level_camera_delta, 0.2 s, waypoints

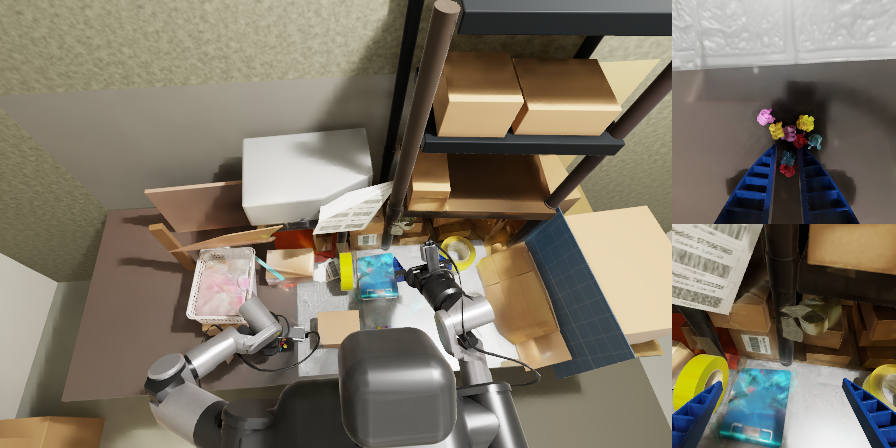R 222 1011 447, -22 55 81, 97 3 25, 102. L -218 1287 258, 0 100 0, 4 0 -100, 17. Camera 1300, -1 87 49, 100 1 0

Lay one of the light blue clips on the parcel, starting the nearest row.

L500500500500500500484
